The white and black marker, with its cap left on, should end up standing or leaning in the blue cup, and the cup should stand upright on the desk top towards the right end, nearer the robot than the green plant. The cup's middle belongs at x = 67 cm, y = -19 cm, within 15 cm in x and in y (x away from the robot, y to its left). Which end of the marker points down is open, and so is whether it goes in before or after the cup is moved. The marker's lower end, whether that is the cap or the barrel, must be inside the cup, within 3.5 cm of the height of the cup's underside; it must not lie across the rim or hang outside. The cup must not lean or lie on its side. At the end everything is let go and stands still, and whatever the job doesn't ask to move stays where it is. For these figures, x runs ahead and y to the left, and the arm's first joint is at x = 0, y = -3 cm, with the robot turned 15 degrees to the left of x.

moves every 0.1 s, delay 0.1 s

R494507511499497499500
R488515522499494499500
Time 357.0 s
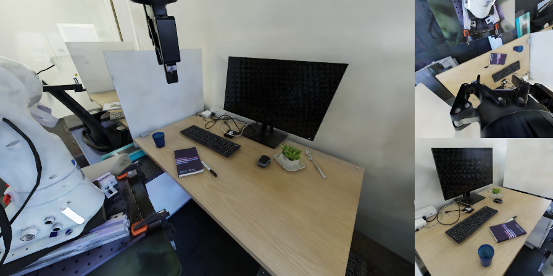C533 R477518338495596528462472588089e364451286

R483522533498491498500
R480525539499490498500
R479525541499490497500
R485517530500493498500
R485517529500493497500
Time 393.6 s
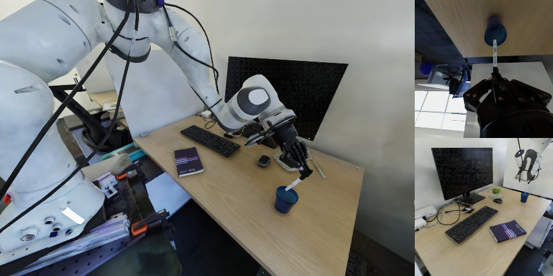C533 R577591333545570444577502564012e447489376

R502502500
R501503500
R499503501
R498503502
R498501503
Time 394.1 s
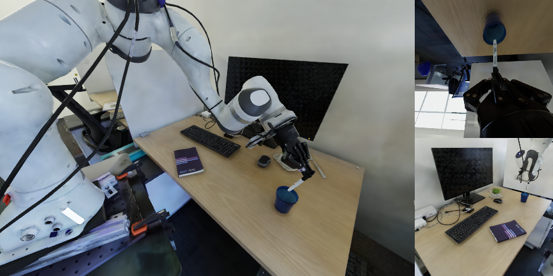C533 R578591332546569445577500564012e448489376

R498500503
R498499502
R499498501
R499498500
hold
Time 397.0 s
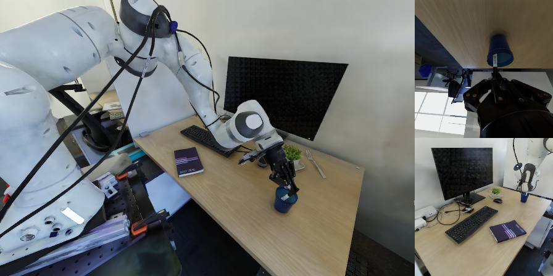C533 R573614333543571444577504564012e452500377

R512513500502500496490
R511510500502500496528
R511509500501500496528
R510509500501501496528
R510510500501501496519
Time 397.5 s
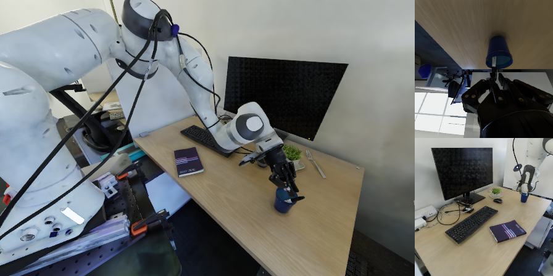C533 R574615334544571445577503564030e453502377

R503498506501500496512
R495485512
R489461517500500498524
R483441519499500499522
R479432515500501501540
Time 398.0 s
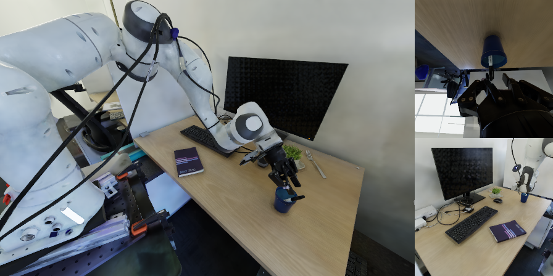C533 R577610338548569446575499566054e450501378

R476432508500503503535
R476452501500502504526
R478472496500501505517
R480488494500501505508
R482495493499500505500
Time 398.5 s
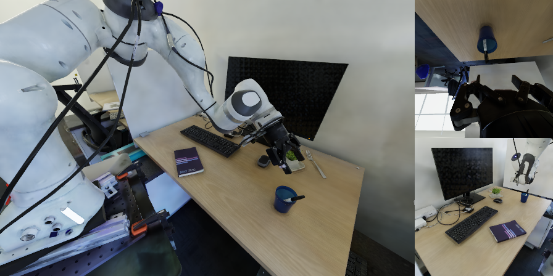C533 R575594341548569446577496564089e444491380

R484495495498500505500
R486495498499499504500
R488494499499499504500
R491494500
R495495499
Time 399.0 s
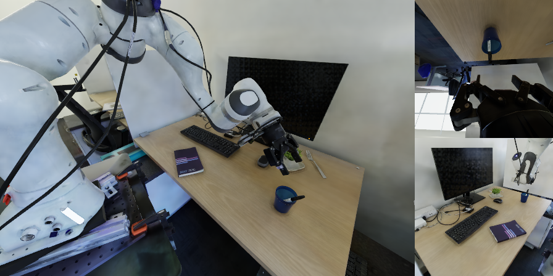C533 R571594340546570445577500564089e443489380

R498497499
hold
R502500499
R503501499
R503501500
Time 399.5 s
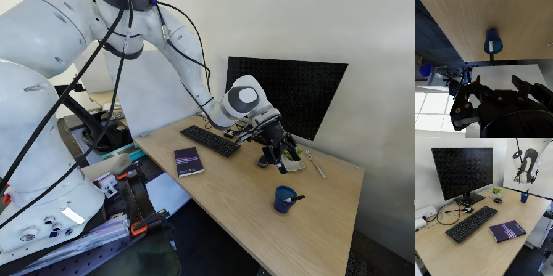C533 R570593340545571446577501564089e442487379

R503501500
R503501500
R503501500
R503501500
R503501500
R503501500
R503501500
R503500500
R503500500
R502500500
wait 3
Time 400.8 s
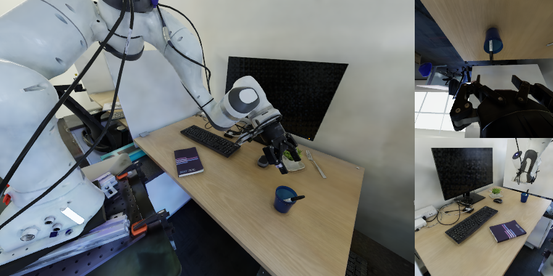C533 R571593340546570445576501565089e442488379

hold
hold
hold
hold
hold
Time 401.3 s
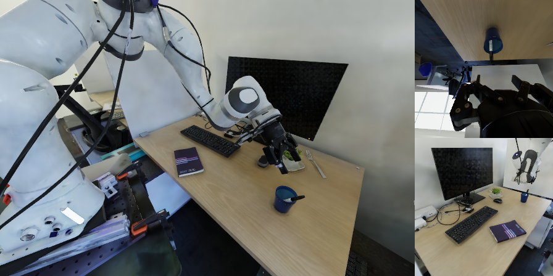C533 R571593340546570445576501565089e442488379

hold
hold
hold
hold
hold
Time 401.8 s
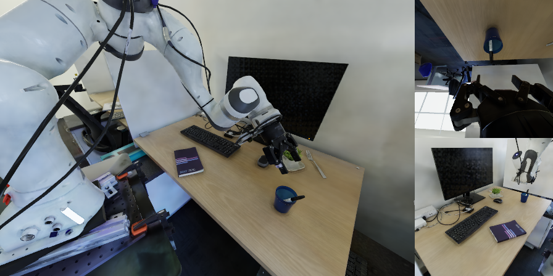C533 R571593340546570445577500564089e442488379

done
